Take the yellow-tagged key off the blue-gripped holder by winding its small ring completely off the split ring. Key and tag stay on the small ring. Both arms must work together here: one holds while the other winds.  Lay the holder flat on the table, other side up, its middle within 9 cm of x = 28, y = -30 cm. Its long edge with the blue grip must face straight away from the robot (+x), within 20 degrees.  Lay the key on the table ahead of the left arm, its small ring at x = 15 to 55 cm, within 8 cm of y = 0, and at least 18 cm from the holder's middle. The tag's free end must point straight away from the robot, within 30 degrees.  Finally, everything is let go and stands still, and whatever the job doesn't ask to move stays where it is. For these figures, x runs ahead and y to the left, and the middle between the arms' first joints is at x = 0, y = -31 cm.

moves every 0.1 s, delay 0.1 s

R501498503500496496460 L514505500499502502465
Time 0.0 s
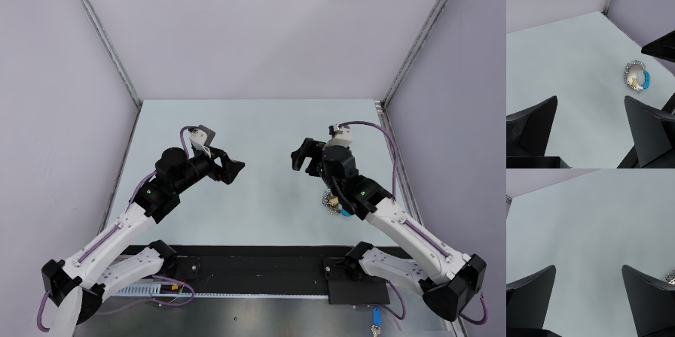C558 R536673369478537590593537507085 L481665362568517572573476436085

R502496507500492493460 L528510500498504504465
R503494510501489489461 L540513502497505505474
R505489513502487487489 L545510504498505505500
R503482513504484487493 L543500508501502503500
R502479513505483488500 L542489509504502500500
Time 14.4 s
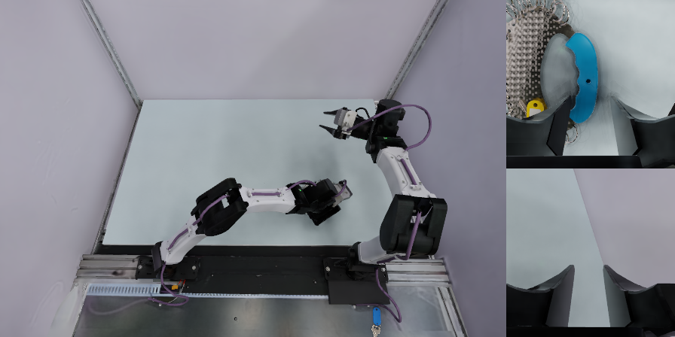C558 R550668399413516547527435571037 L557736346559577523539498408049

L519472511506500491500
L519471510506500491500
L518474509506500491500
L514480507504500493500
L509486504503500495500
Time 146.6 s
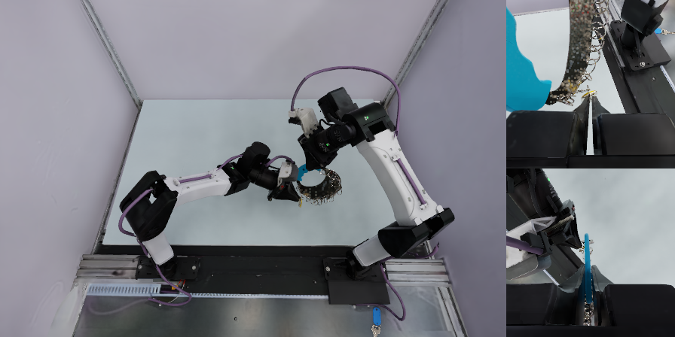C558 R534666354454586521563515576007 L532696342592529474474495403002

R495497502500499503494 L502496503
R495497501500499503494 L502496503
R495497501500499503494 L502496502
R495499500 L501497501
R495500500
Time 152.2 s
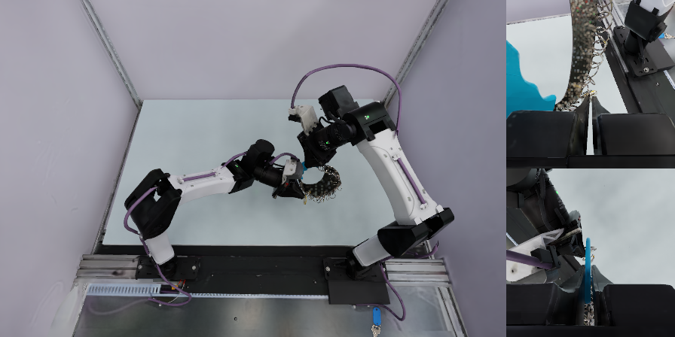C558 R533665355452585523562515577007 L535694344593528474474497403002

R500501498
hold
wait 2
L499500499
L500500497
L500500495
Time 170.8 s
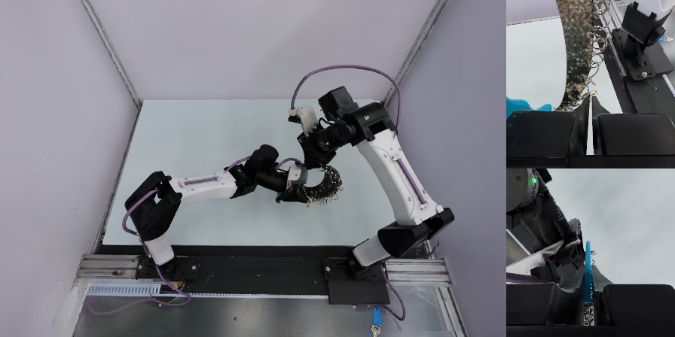C558 R533665354452585521562517577007 L538694340593528476475497403002

R501500502 L500497498
R501500502 L500497498
R501500502 L500497498
R501500502 L500497498
L500497498
L500498498
L501498498
L501498499
L501498499
L501498499
L501498499
L501498499
L501498499
L501498499
L500498500
hold
L502498501
L503498502
L505498503
L507497504
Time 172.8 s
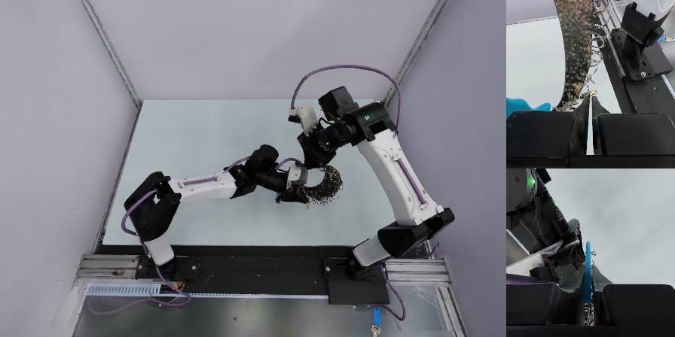C558 R533665354452585521562516577007 L538693340593529476475497403002

L507498504
L506500503
R501502501 L506501503
R500502501 L506501503
L506501504
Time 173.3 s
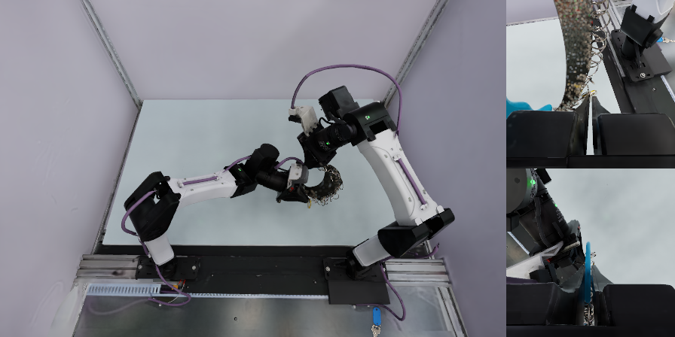C558 R533665354451585521562516577007 L538693340593529475475497403002

L506501504
L505501504
L504501503
L502500502
hold
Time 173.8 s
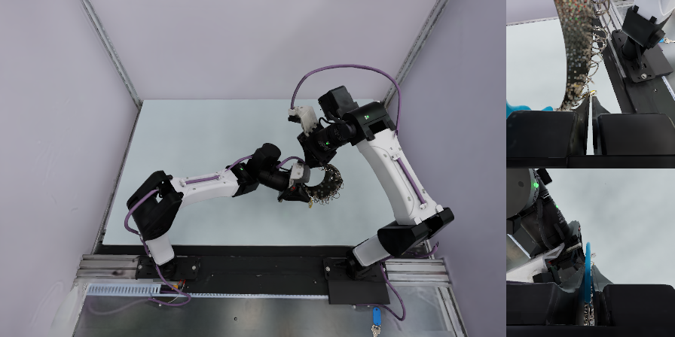C558 R533665355453585522562515577007 L539693340592529475475496403002

hold
R499500498
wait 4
L499500499
L498500498
L497501496
L496501495
L494502494
L492503494
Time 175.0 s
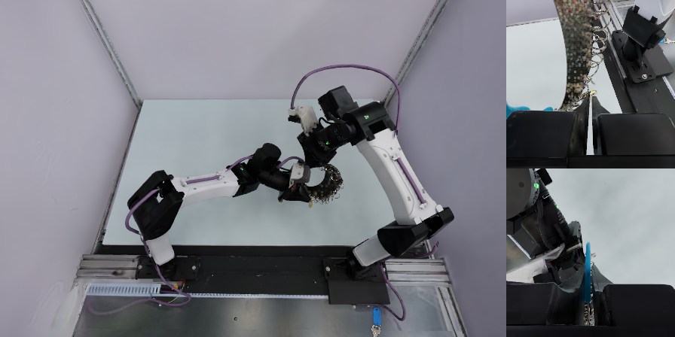C558 R533665355453585522562515577007 L540693340593529475475497403002

L491503493
R500498499 L489503493
R500498499 L487503494
R500498499 L486503494
L484503494
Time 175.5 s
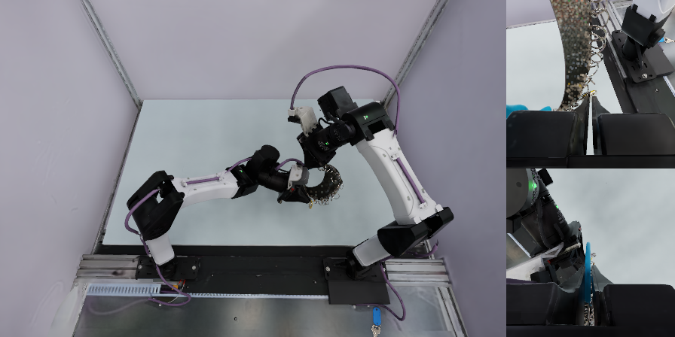C558 R533666354452585521562516577007 L539694340593527475474498403002

L484504495
R502499500 L483504496
R502499501 L482505498
R502500501 L481506499
R502500502 L480506499
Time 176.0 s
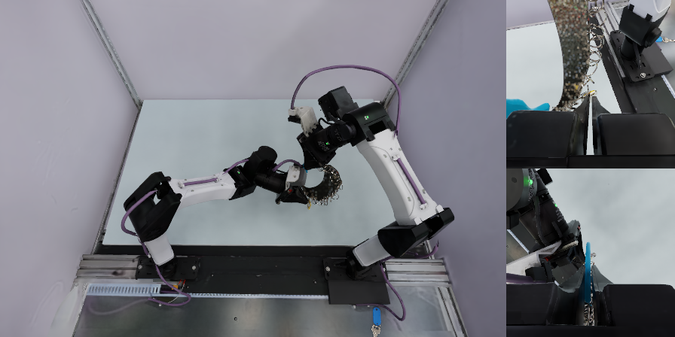C558 R532665354451585520562517577007 L538693339593526475474499403002

R502500502 L482506500499499503498
R502500501 L484506500500499503498
R502500501 L486506499500499503498
R502501501 L486506499499499503498
R502500501 L486506499499499503498
R502500501 L486506499499499503498
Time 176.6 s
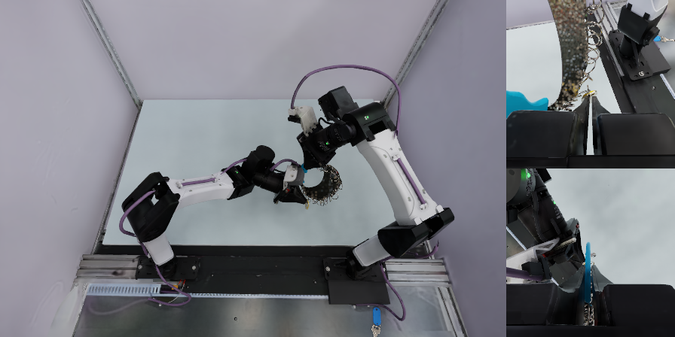C558 R532665354451585521562517577007 L536693339593526474474498404002

R502500501 L488506499499499503498
R502500501 L491505499499499503498
R503501501 L495504499
R503502501 L496504499
R504502501 L498504499
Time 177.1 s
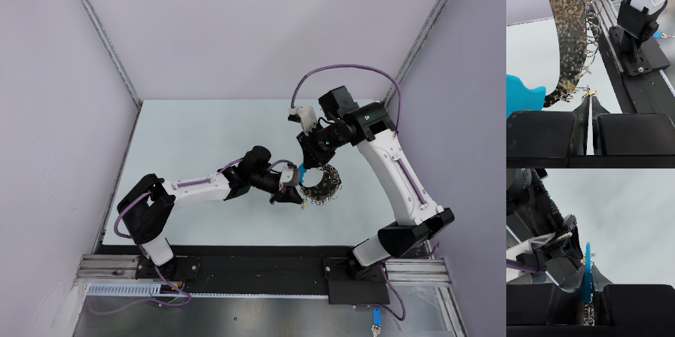C558 R532665354450584521561518577007 L534694339593527475474499403002

R504502501 L499504499
R504502501 L499504499
R504502501 L499504499
R504502501 L499504499
R504502501 L500503499
R503502501 L500503499
R503502501 L500503499
R503502501 L500502500
R503502502 L500502500
R503501502 L500502500
R502501502
R502501502
R502501502
R502501501
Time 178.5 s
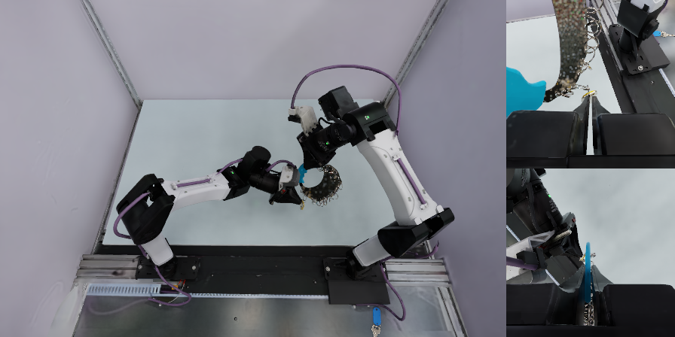C558 R532665354450584520562518577007 L533694339593528475475498403002

R502501501
R502501501
hold
hold
hold
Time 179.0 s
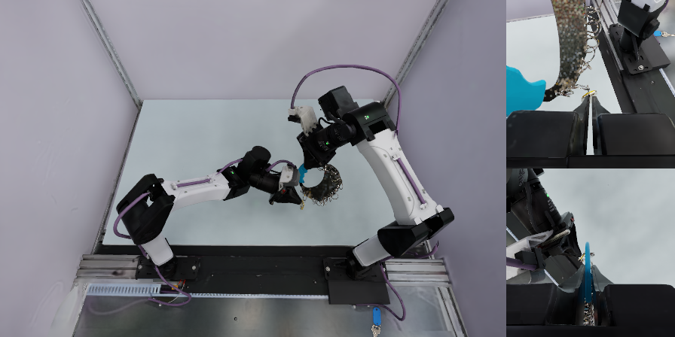C558 R532665354451585521562517577007 L533694339593528476475498403002

hold
L499501500
L498502500
L497502501
L495502501
L494503502
L493503502
L494502501
L495501500
L495501500
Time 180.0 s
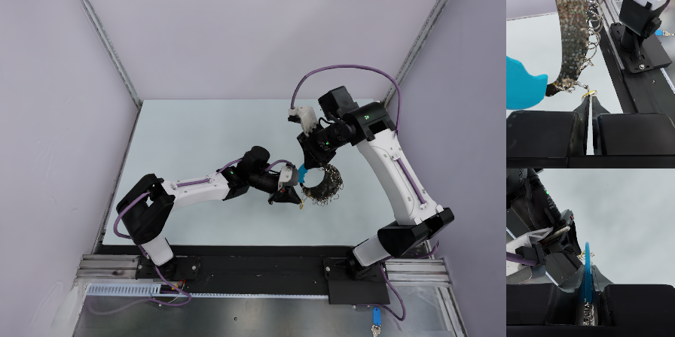C558 R533665354451585521562516577007 L532695340593528476476498403002

L495501500
L495501500
L496501499
L497501498
L498501497
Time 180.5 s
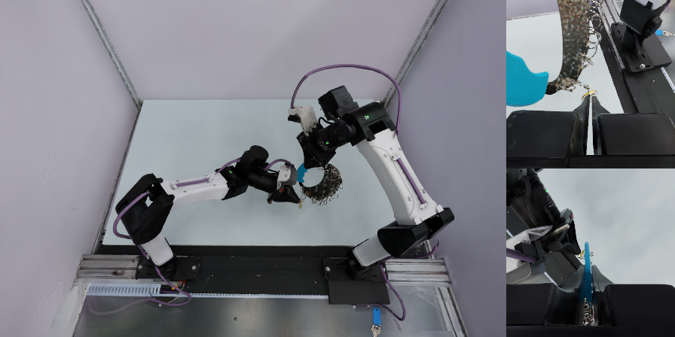C558 R532665355451585521562516577007 L532695340593528477476498403002

L498501497
L498501497
L498501498
L498501497
L498501498
L498501498
L498501498
L498501499
L497501501
L496501503
R501501498 L496502504
R501501497 L496502502
R501501497 L498502500
R502502496 L498502499
R502502496 L499502499
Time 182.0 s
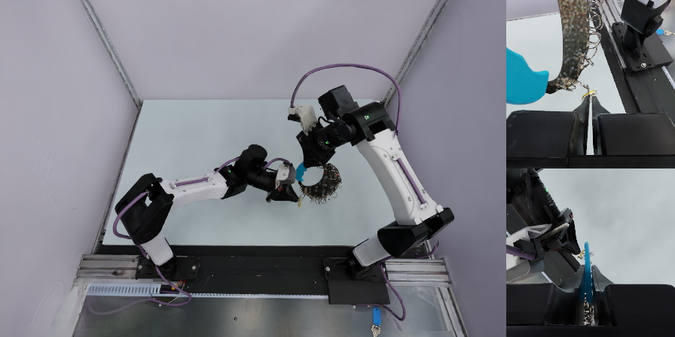C558 R532665355451584522561516577007 L531695341593527477476498403002

R502502496 L499502499
R502502496 L499502499
R502502496 L499502499
R502502496 L498502499
R502502496 L499502499
R502502496 L499502499
R502502496 L499502499
R502502496 L498502500
R502502496 L498502500
R502502496 L498502502
R502502496 L498501502
R502502496 L498501504
R502502496 L498500504
R502502496 L499500505
R503502495 L499499506
R503502494 L500499505
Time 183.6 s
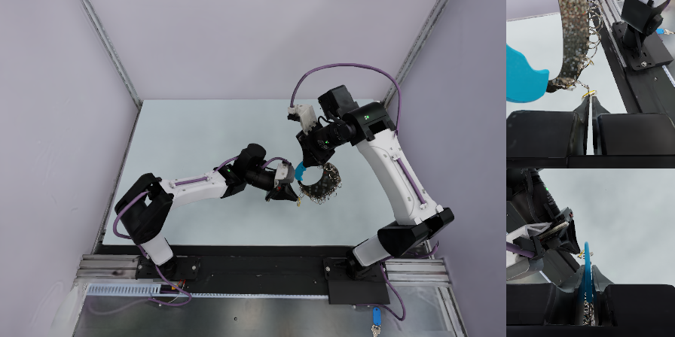C558 R532664356450584523561515578008 L530695342593527476476499403002

R503503494497501499494 L501499504
R504503493497501499494 L501500503
R504503493497501499494 L502500503
R504503493497501499494 L502500503
R504503493497501499494 L502500503
R504503493497501499494 L502500503
R504503493497501499494 L502500503
R504503493497501499494 L502500503
R504503493497501499494 L502500503
R504503493497501499494 L502500503
R504503493497501499494 L502500503
R504503493497501499494 L502500503
R504503493497501499494 L501500503
R504503493497501499494 L501500503
R504503493497501499494 L500500503
R504503493497501499494 L500500503
R504503493497501499494 L500500503
R504503493497501498494 L500500503
R504503492496501498494 L499500503
R504503492496501498494 L499500502
